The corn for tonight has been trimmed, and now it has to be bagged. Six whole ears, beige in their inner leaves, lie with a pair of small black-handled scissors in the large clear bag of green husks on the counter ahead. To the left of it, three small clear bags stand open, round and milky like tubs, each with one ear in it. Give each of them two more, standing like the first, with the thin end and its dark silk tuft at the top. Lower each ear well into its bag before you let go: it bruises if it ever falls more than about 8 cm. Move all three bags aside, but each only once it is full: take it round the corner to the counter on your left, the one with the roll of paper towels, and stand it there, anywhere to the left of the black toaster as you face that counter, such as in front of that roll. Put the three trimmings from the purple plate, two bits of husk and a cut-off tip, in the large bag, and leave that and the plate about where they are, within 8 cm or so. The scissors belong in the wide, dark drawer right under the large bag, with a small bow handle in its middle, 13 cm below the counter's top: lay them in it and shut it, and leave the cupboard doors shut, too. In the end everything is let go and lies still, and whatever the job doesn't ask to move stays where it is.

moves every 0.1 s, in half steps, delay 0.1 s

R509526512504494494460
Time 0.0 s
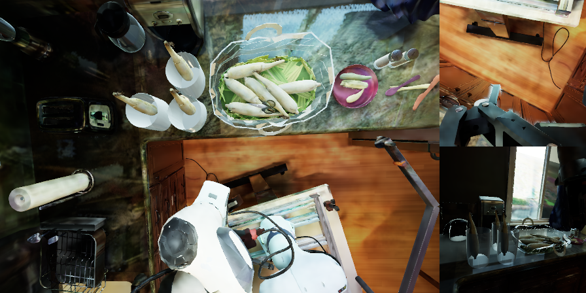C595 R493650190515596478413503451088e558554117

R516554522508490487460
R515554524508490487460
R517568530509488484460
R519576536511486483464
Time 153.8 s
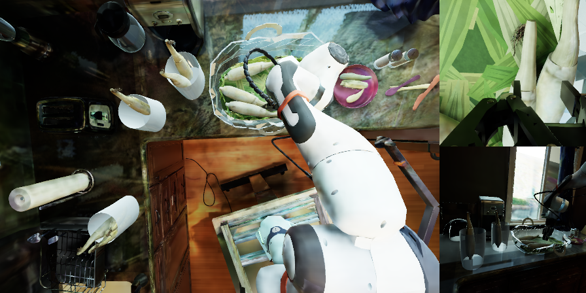C595 R536704285465592482476473407047e550577197

R511478460496502495500
R509478465498502494500
R507480468498500494500
R507480468498500494500
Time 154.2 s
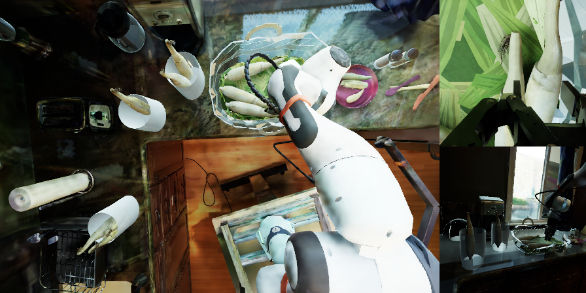C595 R538703281467592480475471407047e550575195

R507480468498502494500
R505482473
R503484480
R501484485
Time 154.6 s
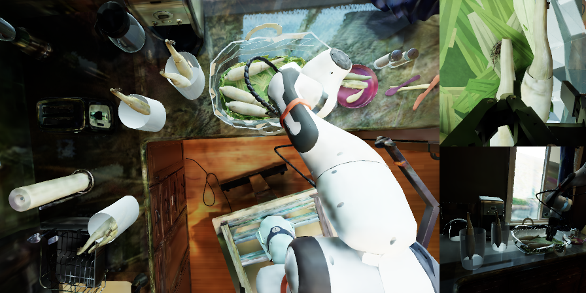C595 R539702279468592479475471408047e550573194

R500486487
R500488489
R500488489
R499488492
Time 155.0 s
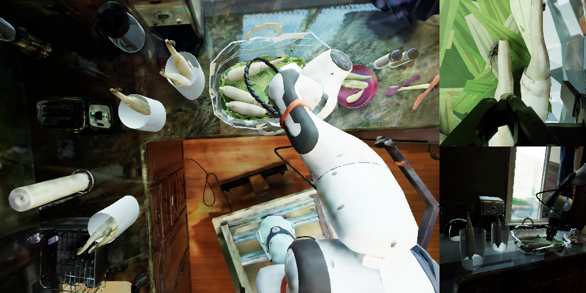C595 R539702278468593479475471408047e549572193

R498490494
R499494498
hold
hold
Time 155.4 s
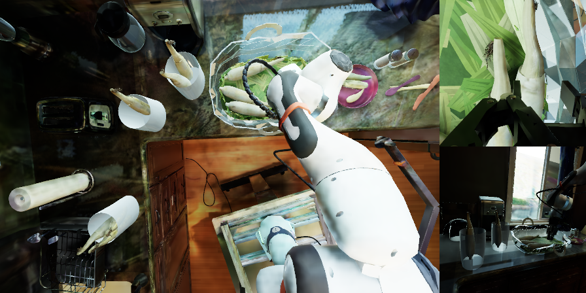C595 R539700276469593480474471408047e549571192

R501504502
R499504503
R499504504
R499504504
R499504504
R499504504
R499504504
R499504504
R499504504
R499504504
R499504504
R499504504
R499502504
R499502504
R499500504
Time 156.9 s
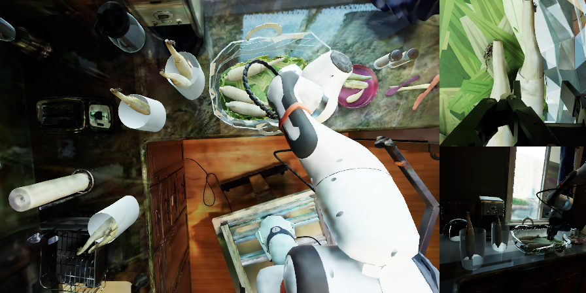C595 R539700276469593480474471408047e549571191

R499500504
R499500503
R494514502
R492528501500498500500
R488544496
R485552495
R485552493
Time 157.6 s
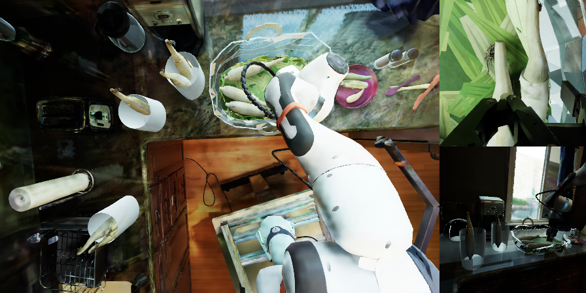C595 R538704276470593480474471408047e548572193

R486544490
R488534491
R490526491
R492520490
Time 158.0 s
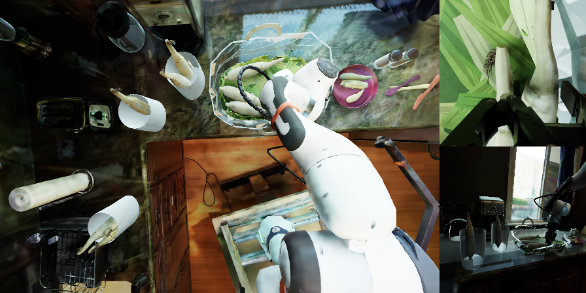C595 R536711276470593479474471408047e548575196

R492518490
R491520488
R491524488
R491522488
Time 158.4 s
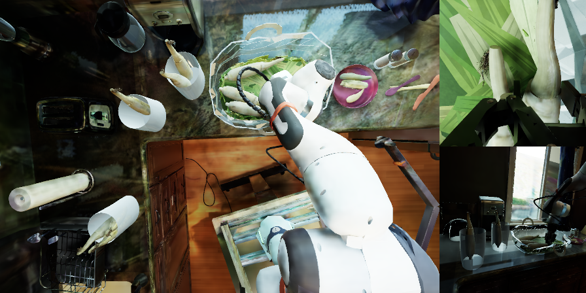C595 R536712275469593479474471408047e547576197

R494518489
R495514491
R497508492
R498502494
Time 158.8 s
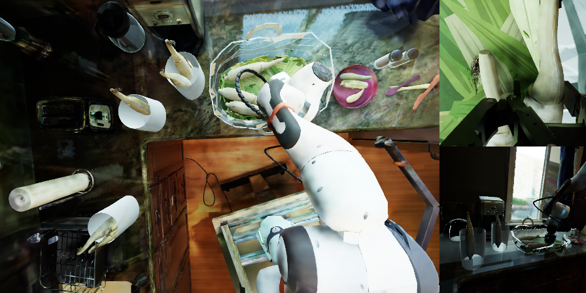C595 R535715275469593479474471408047e547577197

R498500494
R500498494
R500498494
R501498496
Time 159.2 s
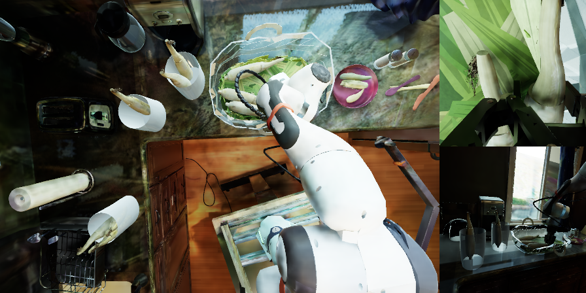C595 R535715275469593480474471408047e547577198

R502496495
R502496495
R502496495
R502498495
R502498495
R502498495
R502498495
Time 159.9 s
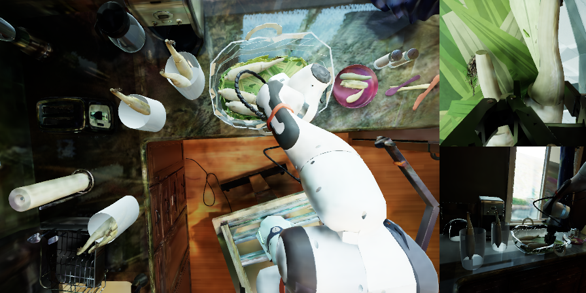C595 R535715274469593480474471408047e547577197

hold
hold
hold
R502500499497500499460
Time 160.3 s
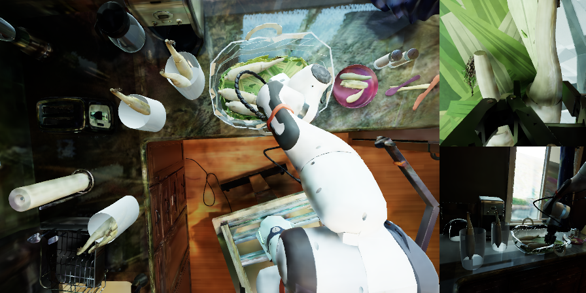C595 R535715274469593480474472408047e547576197

R502500499497500499460
R502500499497500499460
R500502500497500499462
R500502500497500499462
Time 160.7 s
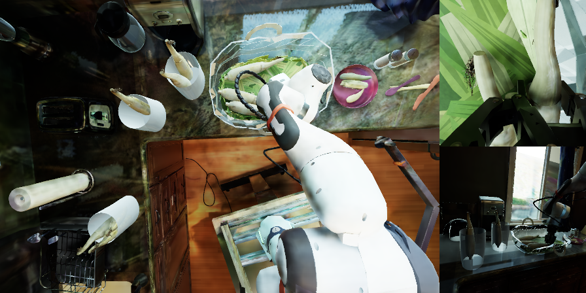C595 R535715274470593480474472408038e547576197

R500502500497500499462
hold
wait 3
R502468506
R504436511
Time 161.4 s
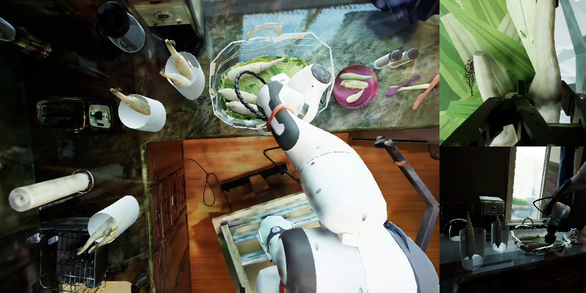C595 R535715274470593480474471408038e547576197

R497392522494506500490
R489352534491514503490
R472346535482524504490
R464358536478532504490
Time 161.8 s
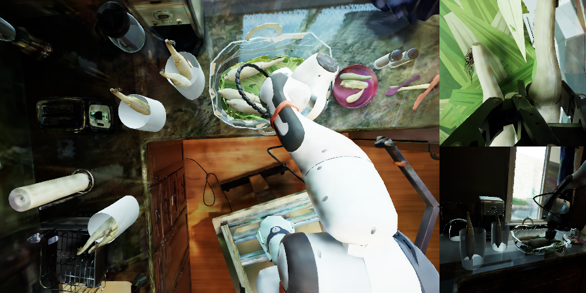C595 R535704275470592474471465411038e547574195

R459384534472538504490
R457408533470540505490
R453422534468542505490
R448428540469544507490
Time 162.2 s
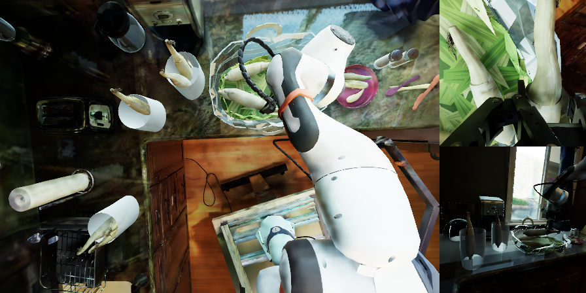C595 R531687277465587466456452424038e547573194

R448430544467544510490
R449430546467544510490
R449428548467544510490
R452426549467544510490
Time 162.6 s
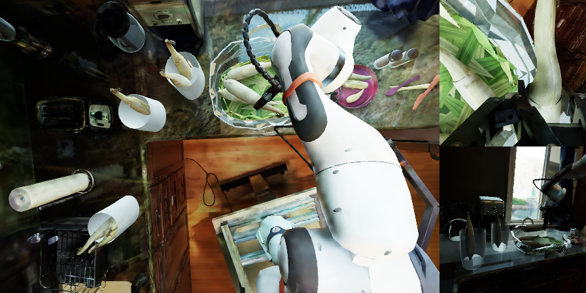C595 R525678278457581459443441442038e547576196

R452424549467544510490
R454422549468544512490
R453420547468544512490
R453418547468544512490
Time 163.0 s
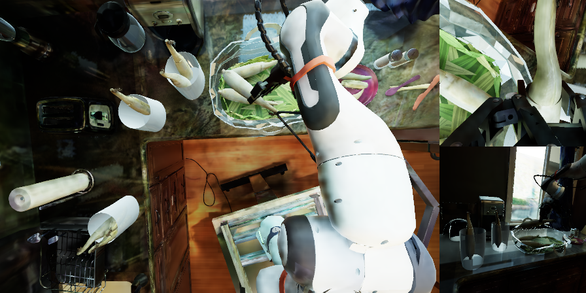C595 R518668281446571455433431471038e548580200

R452418545468544512490
R452416545468544512490
R452416545468544512490
R454416542466544512490
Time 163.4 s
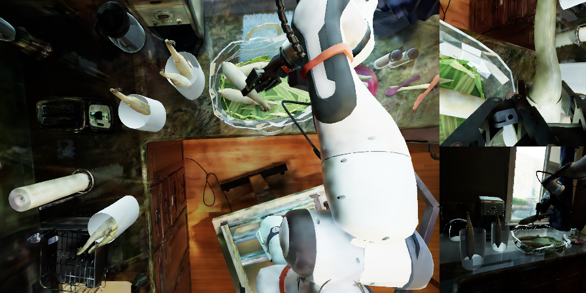C595 R511658285435562456431428499038e550582202

R454416542466544512490
R454416542466544512490
R450418544466544512490
R449418542466544512490
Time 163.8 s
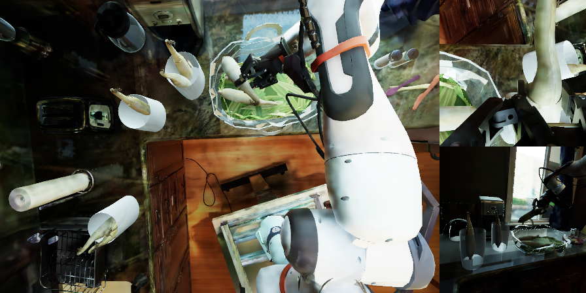C595 R506651288427555459434429523038e550582202

R447418542466544512490
R445418543467546510490
R442422546467548510490
R439426548469550509490
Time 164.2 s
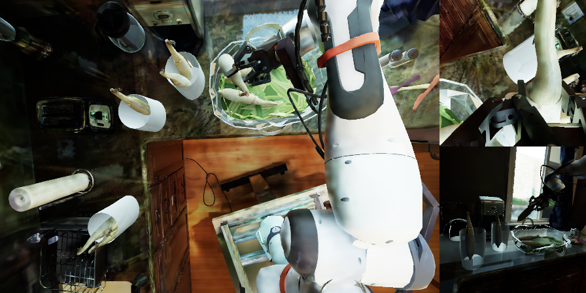C595 R498642292418545465443436552038e550582202

R434432547467550510490
R432436546467550508490
R432440546467552508490
R432442546467552508490
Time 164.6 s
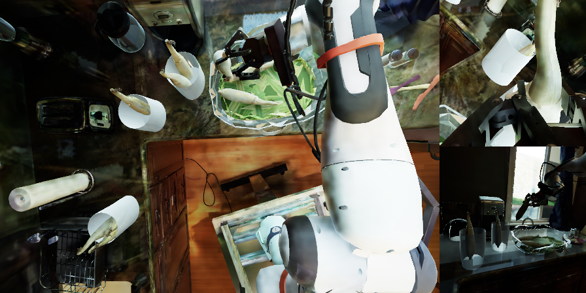C595 R491636297412539474455445571038e549580200

R431444544467552508490
R432446542465552508490
R432452542465552508490
R433456539465552508490
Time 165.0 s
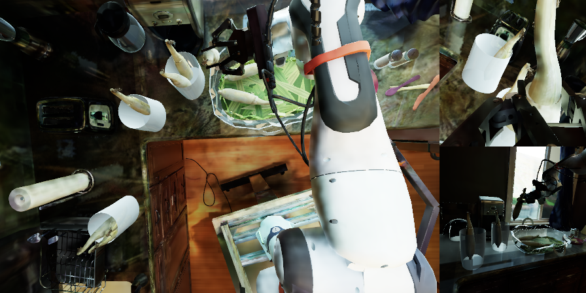C595 R479631304407535489475461589038e545576196

R434460536465552508490
R434464535463552509490
R439468531465550508490
R448472527469546507490
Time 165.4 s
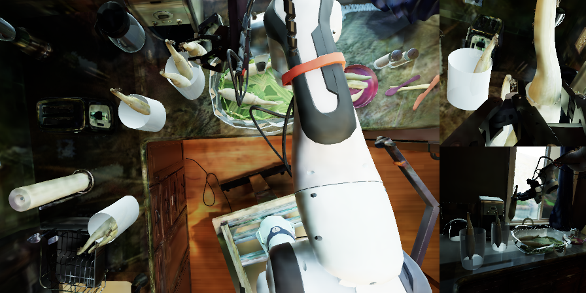C595 R469629308406533501493476597038e542573193

R459474523475540507490
R479474518483530506490
R485474516486526507490
R489474517488526507490
